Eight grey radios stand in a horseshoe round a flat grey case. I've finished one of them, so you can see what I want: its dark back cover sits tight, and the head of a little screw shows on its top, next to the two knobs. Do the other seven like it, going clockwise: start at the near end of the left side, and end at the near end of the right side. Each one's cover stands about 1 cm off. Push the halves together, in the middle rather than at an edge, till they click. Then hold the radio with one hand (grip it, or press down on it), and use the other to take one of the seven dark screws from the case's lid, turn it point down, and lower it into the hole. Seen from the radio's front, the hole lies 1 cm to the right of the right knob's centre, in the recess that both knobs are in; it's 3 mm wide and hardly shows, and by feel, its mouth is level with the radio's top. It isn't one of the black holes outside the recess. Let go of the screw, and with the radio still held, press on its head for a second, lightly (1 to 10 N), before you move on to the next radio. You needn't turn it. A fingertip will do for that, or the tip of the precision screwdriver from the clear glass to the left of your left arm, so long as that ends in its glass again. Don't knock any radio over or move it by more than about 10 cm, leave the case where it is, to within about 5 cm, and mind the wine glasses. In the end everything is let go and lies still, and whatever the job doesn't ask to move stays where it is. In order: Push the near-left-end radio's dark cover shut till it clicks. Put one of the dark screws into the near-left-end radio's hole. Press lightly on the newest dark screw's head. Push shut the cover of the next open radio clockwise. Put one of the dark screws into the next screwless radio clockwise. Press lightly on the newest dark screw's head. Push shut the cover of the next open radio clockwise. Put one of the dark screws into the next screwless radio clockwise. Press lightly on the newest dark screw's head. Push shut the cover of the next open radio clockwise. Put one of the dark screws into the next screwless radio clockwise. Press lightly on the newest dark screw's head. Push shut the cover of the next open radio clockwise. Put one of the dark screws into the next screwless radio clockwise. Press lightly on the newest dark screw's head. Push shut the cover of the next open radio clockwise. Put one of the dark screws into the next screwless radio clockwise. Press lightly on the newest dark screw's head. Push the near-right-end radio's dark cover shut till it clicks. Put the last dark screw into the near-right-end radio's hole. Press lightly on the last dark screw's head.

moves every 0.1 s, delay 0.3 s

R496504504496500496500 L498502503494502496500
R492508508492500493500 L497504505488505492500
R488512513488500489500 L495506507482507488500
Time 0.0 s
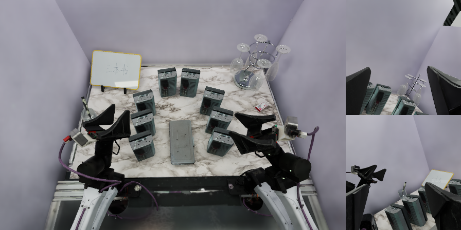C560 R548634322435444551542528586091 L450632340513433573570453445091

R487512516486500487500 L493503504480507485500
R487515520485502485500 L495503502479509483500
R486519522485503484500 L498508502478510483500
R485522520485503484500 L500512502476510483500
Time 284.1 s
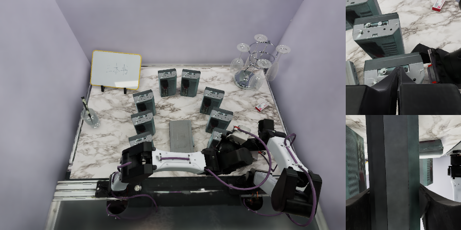C560 R558713336433572519472499404059 L559688341535525590592510461003

L509485500499501493500
L508485500499501493500
L509486499499501493500
L508485499499501493500
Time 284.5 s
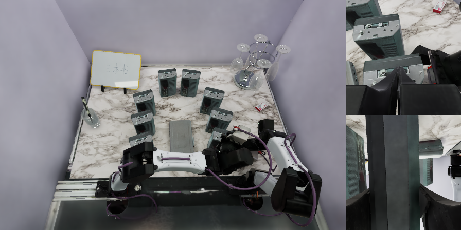C560 R558713336433572519472499404059 L559688341534523591592510463003

L508485499499501493500
L508485499498502494500
L508485499498502494500
L508486499499502494500
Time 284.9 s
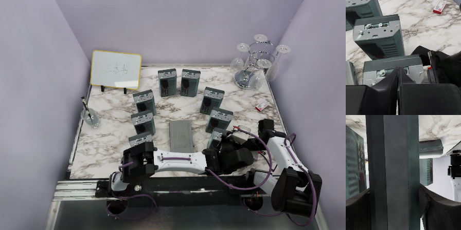C560 R558713336433572519472499404059 L559688341534523591593509463003

L506486499499501494500
L503487500500500495500
L502487501500500495500
L501489501500500497500
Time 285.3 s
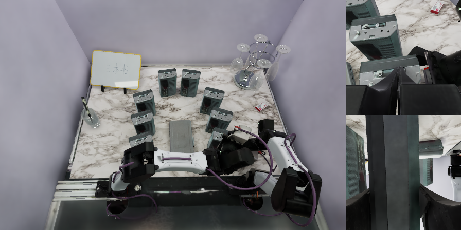C560 R558713336433572519472499404059 L561688341535524590592508462003

L500492501
L499492501
L498493501
L498494501
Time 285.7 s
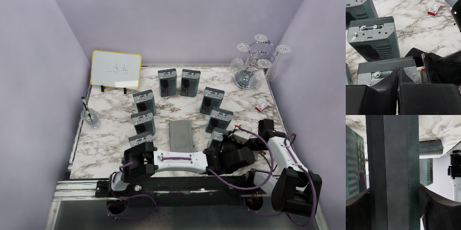C560 R558713336433572519472499404059 L562687341537523590592505461003

L498495501
L498495501
L498495501
L498495501
L498495500
L499497500
hold
L500502500
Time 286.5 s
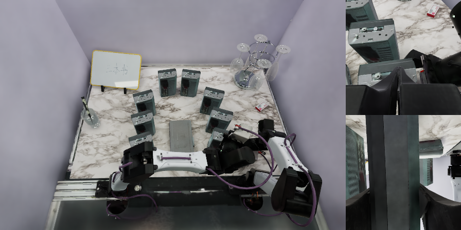C560 R558713336433572519472499404059 L562686341537523590592504461003

L500503500
L500503500
L500503500
L500503500
L500503500
L500503500
L500503500
L500505498
L499507497
L499508497
L499509497
L499510497
L499510498
L500510498
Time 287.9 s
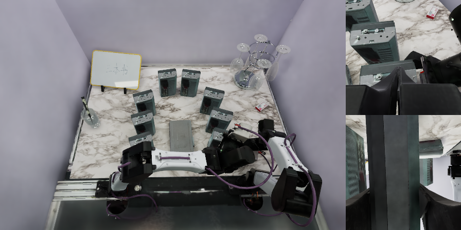C560 R558713336433572519472499404059 L561685341537523590592503461003

L500510498
L500510497
L500510498
L500511498
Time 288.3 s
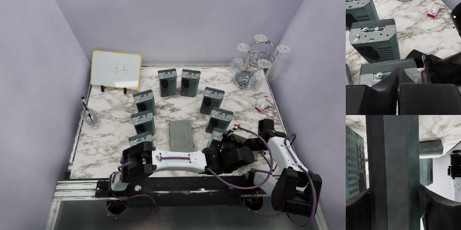C560 R558713336433572519472499404059 L561686341537523590592504461003

L501510498
L501510497
L501511498
L500511498
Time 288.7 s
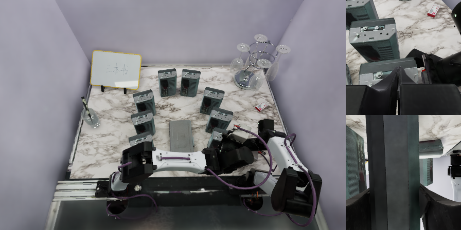C560 R558713336433572519472499404059 L561686341537523590592504461003

L500511498
L500511498
L500510498
L500510498
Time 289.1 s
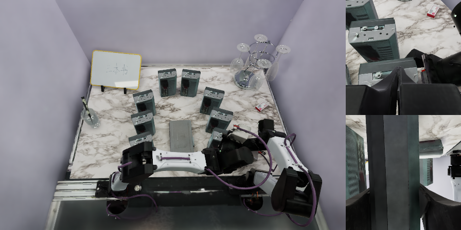C560 R558713336433572519472499404059 L561687341537523590592503461003

L500509498
L501506499
L501505499
L501505499
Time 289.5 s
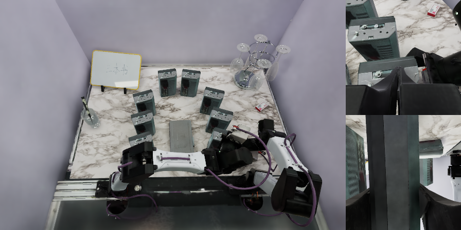C560 R558713336433572519472499404059 L561688341537523590592503462003

L501505499
L501504499
L500503499
L500503499
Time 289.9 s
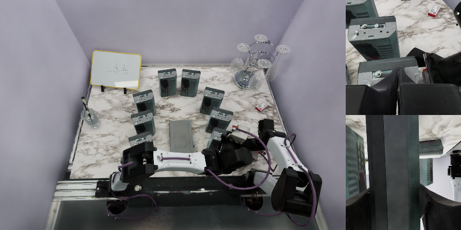C560 R558713336433572519472499404059 L561688341536522591593503462003

L500503499
L500503499
L500503499
L500502499
L500502499
L500502499
L500502499
L500502499
L501502499
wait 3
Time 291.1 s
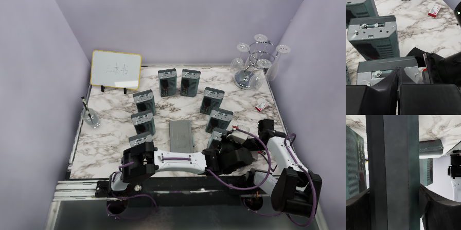C560 R558713336433572519472499404059 L561688341536522591593503463003

hold
hold
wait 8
L500498500500500500514
L500498500500500500512
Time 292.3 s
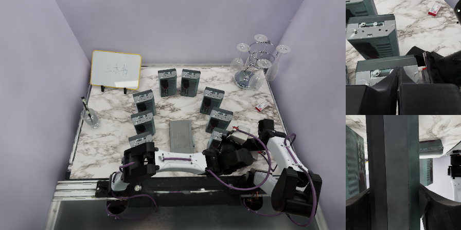C560 R558713336433572519472499404059 L561689341536522591593504462003

L500497500500500500509
L500497500
L501495503
L501493506
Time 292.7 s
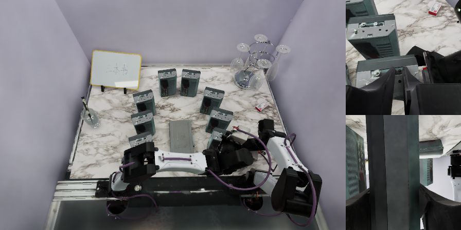C560 R558713336433572519472499404059 L561689341536523591593504462015

L501493505
L502493503
L502493504501499497500
L501493504501499497500
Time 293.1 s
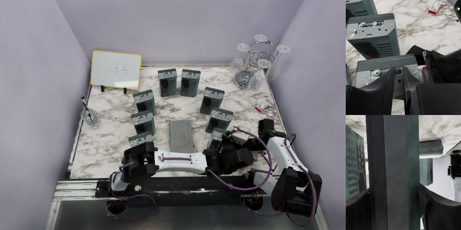C560 R558713336433572519472499404059 L561689341536524590592505461015

L501493504501499497500
L501493504501499497500
L502493504501499497500
L501494504501499497500
L501494504501499497500
L502494503501499497500
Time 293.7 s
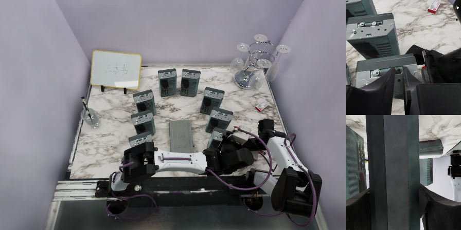C560 R558713336433572519472499404059 L561689341537524590592506461015

L502494501501499497500
L502495500
L501496499
L501497499
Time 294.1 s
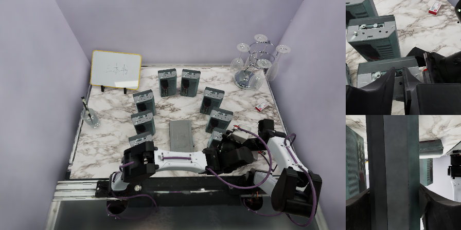C560 R558713336433572519472499404059 L561689342536524590592505461015

L500498499
hold
hold
hold
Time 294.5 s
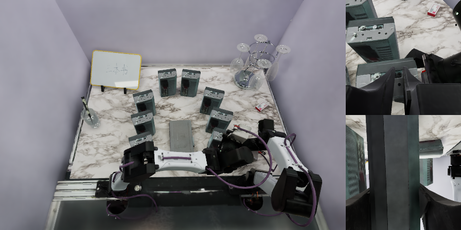C560 R558713336433572519472499404059 L562688342537523590592504461015

hold
hold
hold
hold
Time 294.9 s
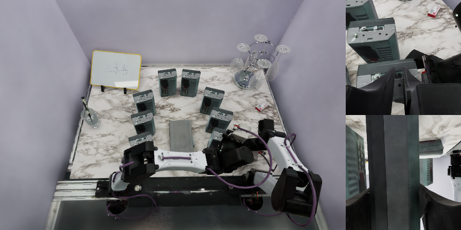C560 R558713336433572519472499404059 L561688342536522590592504462015

L498500500500500500486
L497500500500500500486
L497501500500500500492
L497501500
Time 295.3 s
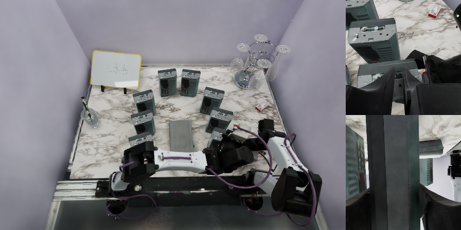C560 R558713336433572519472499404059 L561687342536522591593504462011

L497503500
L497505499
L496508499
L496510499
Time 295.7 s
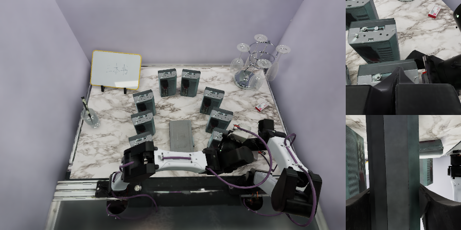C560 R558713336433572519472499404059 L561687342536522591593504462000

L495512500
L494513500
L495512500
L495511499
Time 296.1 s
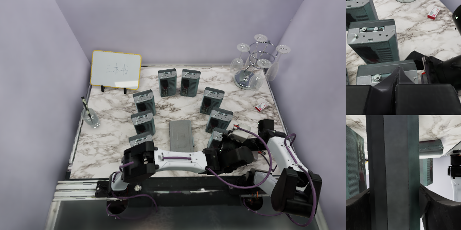C560 R558713336433572519472499404059 L562687342536521591593503462000

L496509499
L495509499
L495509500
L495509500
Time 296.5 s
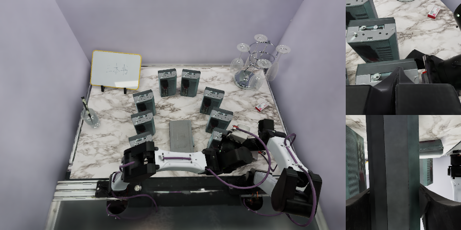C560 R558713336433572519472499404059 L561688342536521591593502462000

L496507499
L496506499
L497506499499501503500
L496506499499501503500
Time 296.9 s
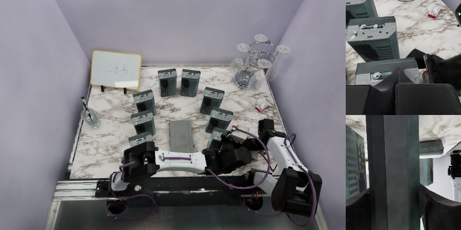C560 R558713336433572519472499404059 L561689342536521591593502463000

L497505499499501503500
L497506498499501503500
L498505499499501503500
L498505499499501503500
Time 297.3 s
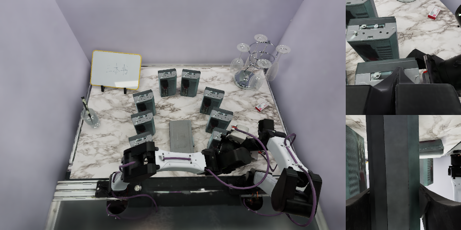C560 R558713336433572519472499404059 L561689342536520591593501463000

L498505499499501503500
L498505499499501503500
L499505499499501503500
L499505499
L499505499
L500504499
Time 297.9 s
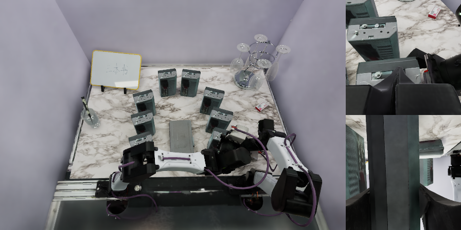C560 R558713336433572519472499404059 L561689342536521591593502463000

L500504499
L500504499
L500503500
L500503500
L499503500
L500503500
L500503500
L500503500
L500503500
L500503500
L500503500
L500503500
L500503500
L500503500
